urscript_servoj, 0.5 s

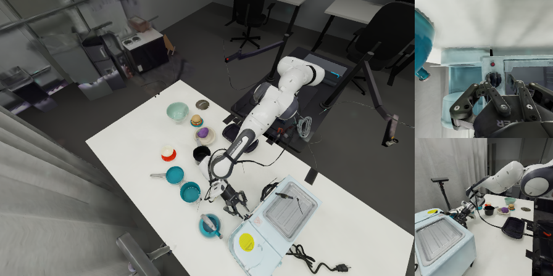R joints 6 72 -12 -57 86 103 -126, 770 218 86, 9 92 -38, -99 10 0, 44. Camera 970 154 990, -39 -36 -85, -67 74 -1
servoj([0.1047, 1.2625, -0.2060, -0.9870, 1.5096, 1.7968, -2.1952])
rq_move(127)

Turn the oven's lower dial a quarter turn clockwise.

servoj([0.1030, 1.2880, -0.2027, -0.9397, 1.5196, 1.8086, -2.1722])
